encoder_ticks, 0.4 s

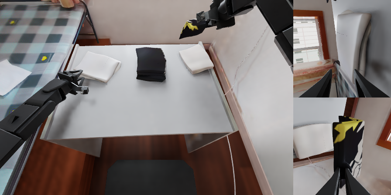R joints -64 28 43 -65 27 69 18, 767 -240 259, 63 9 -77, 74 23 63, 9. L joints 16 -42 -30 70 -47 0 12, 636 349 75, 89 -32 -34, -31 12 -94, 39. Torso joints 60. Base. Camera 219 27 572, 50 0 -86, 0 -100 0
1322,2363,2534,1304,2355,2830,2253,9,2232,1572,1704,2840,1509,2048,2182,39,60,0,0,2048

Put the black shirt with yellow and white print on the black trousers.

1365,2248,2413,1303,2305,2838,2489,0,2232,1572,1704,2840,1509,2048,2182,40,60,0,0,2048
